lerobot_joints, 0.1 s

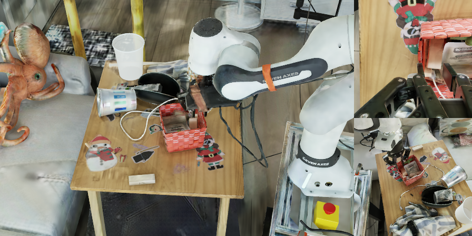R joints -23 -40 40 -146 16 114 70, 372 104 116, 7 -15 -99, 91 41 1, 32. Camera 173 1081 1066, 19 -69 -70, -96 -26 0
{"j1.pos": -23.4, "j2.pos": -40.4, "j3.pos": 39.7, "j4.pos": -145.6, "j5.pos": 15.6, "j6.pos": 114.2, "j7.pos": 70.1, "grip.pos": 37}

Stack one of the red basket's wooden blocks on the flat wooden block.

{"j1.pos": -31.2, "j2.pos": -36.5, "j3.pos": 51.2, "j4.pos": -139.1, "j5.pos": 8.0, "j6.pos": 111.8, "j7.pos": 80.6, "grip.pos": 37}
